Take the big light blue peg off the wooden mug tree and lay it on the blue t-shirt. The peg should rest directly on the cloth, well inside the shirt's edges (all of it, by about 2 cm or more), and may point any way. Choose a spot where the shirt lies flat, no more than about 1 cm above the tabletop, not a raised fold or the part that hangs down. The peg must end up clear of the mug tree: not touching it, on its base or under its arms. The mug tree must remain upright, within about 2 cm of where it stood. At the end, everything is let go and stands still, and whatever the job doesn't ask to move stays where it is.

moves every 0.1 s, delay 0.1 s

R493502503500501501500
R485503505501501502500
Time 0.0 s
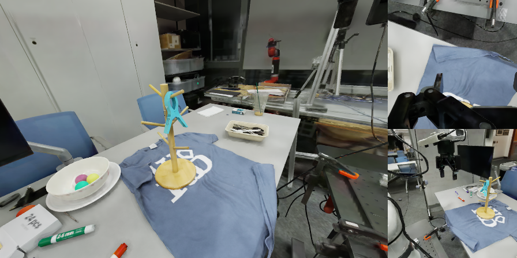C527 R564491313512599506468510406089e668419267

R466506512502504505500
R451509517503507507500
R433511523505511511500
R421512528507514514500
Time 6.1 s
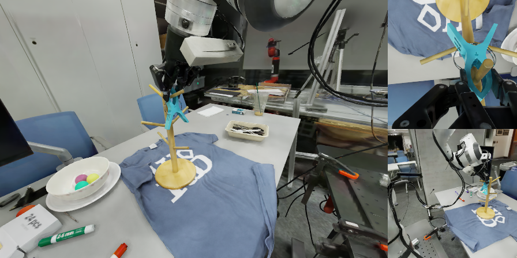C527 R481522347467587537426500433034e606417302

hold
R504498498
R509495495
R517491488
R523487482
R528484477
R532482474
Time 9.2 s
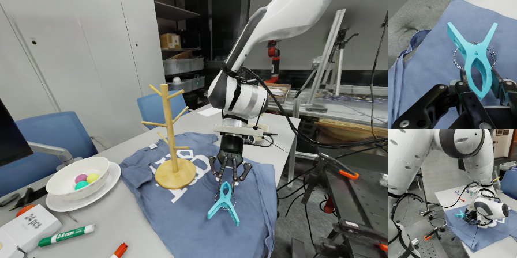C527 R518589319475564427404494528033e586444331

R494521507
R496514507
R498510506
R499509505
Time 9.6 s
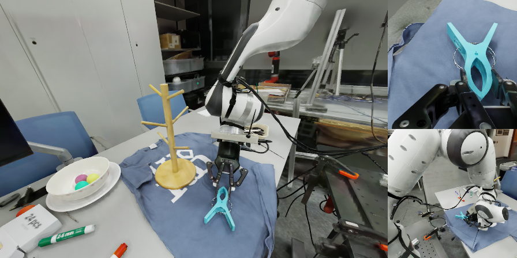C527 R516594320474563427404494529033e583450334

R501509504
R501510504
R502509504
R502508503
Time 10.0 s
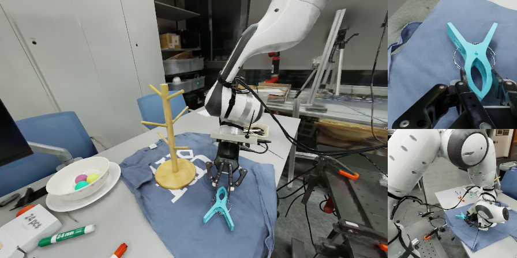C527 R516595320474563427404494529033e583451334

R501505503
R501502501
hold
hold
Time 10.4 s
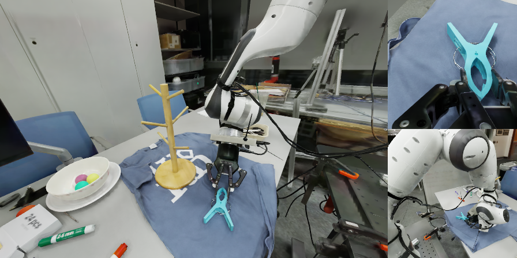C527 R516597321474563426404495529033e582452335

hold
R501498500
R501498500
R502498501
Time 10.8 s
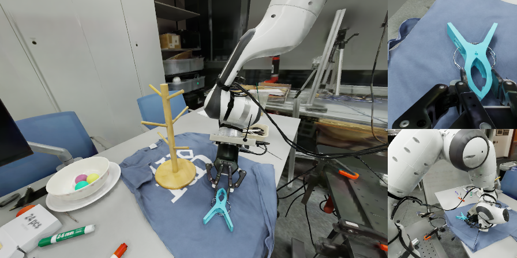C527 R516597321475563426404496529033e582452335

R502498501
R502498500
R501498500
R501498500
R501498500500499500540
R502498499500499500540
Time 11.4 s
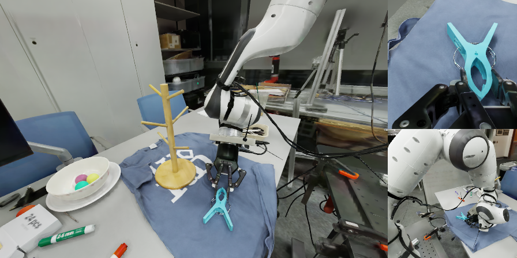C527 R516597321475563427404496529033e582452334

R503491502500499500540
R503484505500500500540
R505465510500500500536
R507448513500500500526
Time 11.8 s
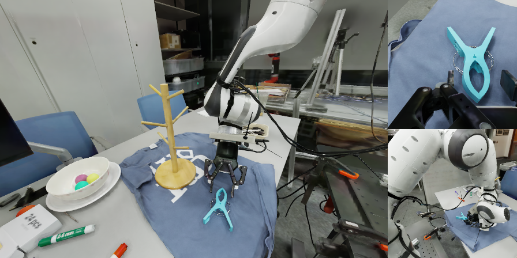C527 R516594322475563426404496528067e583450334

R508435512501500500516
R509428510501501500506
R509439505
R510452501
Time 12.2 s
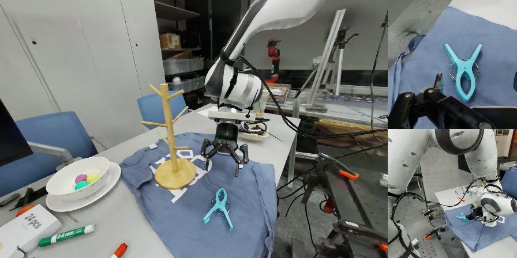C527 R515577326475563426404495528089e589440330

R510474498
R509490497
R507499498
R506503499
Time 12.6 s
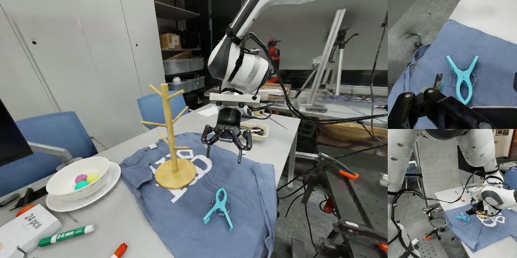C527 R517567326475563427404495529089e593433325

R504503500
R502502501
hold
hold
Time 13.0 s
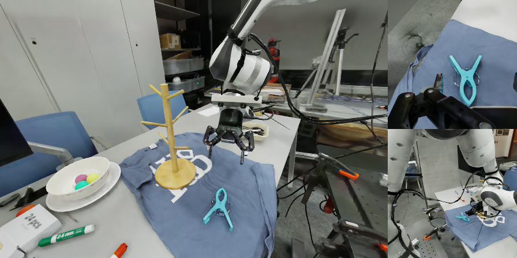C527 R518567326475563427404496529089e594433325

hold
hold
hold
hold
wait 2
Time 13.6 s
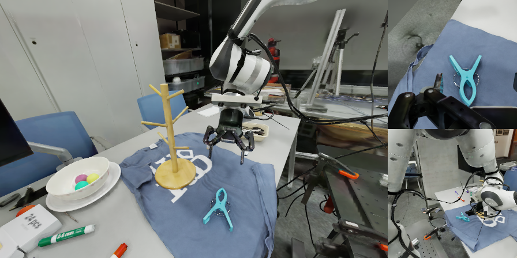C527 R518567326475563426404496529089e594433326

hold
hold
hold
hold
hold
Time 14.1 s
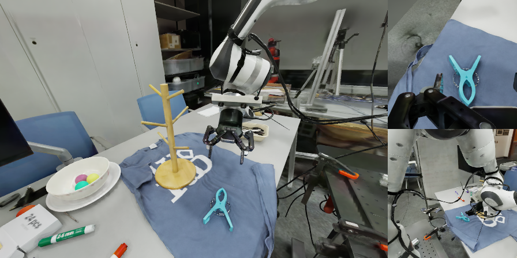C527 R518567326475563427404496529089e594433326

hold
hold
hold
hold
